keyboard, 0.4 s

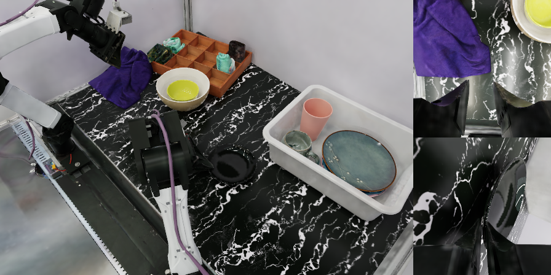R 5 798 577, 74 56 37, 58 -81 5, 4. L -294 632 870, 42 79 46, 72 2 -69, 30. Camera 823, 0 76 65, 100 0 0

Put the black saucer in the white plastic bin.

R> d13 r49 s29 i1 e2 l2 x4 L> d54 f5 s19 k1 e3 j5 x1
